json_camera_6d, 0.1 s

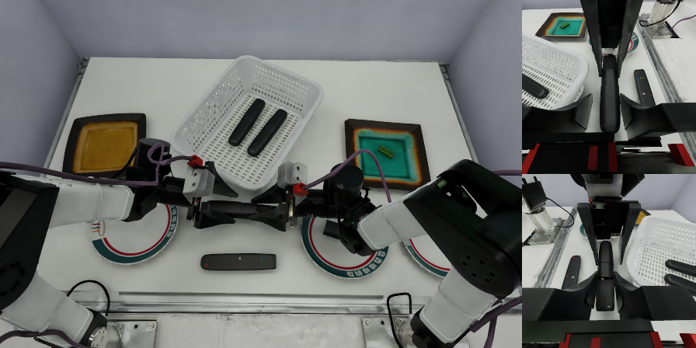R -11 73 659, -99 -2 13, 8 -88 46, 31. L -64 70 681, 97 17 20, -6 89 -46, 55. Camera 707, 1 -47 -88
{"right": {"position": [-0.011, 0.073, 0.659], "rotation": [-0.106, -0.470, -0.876, 0.076, -0.883, 0.464], "gripper": 0.031}, "left": {"position": [-0.064, 0.070, 0.681], "rotation": [0.253, -0.433, -0.865, -0.057, 0.886, -0.460], "gripper": 0.055}}

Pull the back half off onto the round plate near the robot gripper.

{"right": {"position": [-0.011, 0.073, 0.659], "rotation": [-0.106, -0.470, -0.876, 0.076, -0.883, 0.464], "gripper": 0.020}, "left": {"position": [-0.063, 0.078, 0.681], "rotation": [0.152, -0.455, -0.877, -0.076, 0.879, -0.470], "gripper": 0.056}}
